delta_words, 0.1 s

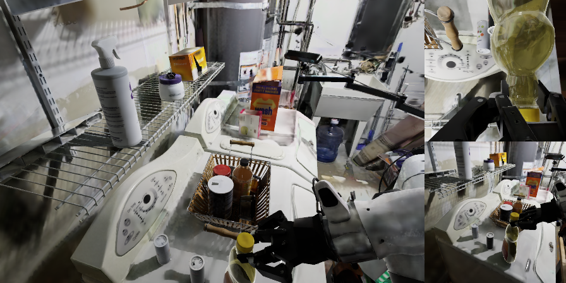R 66 423 251, -81 56 18, -22 0 -98, 30. Camera 650, 0 54 84, 100 0 0

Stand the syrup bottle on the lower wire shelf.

R left 2 up 58 near 4 tipaway 0 close 30
